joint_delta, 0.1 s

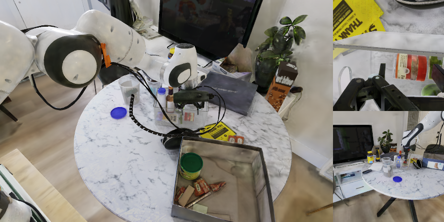R joints -6 60 -7 -71 -3 136 -38, 746 -168 63, 4 -15 -99, -51 85 -15, 70. Camera 130 -475 736, 58 42 -70, 60 -80 0

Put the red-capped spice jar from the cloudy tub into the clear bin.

R503418501460497449494501
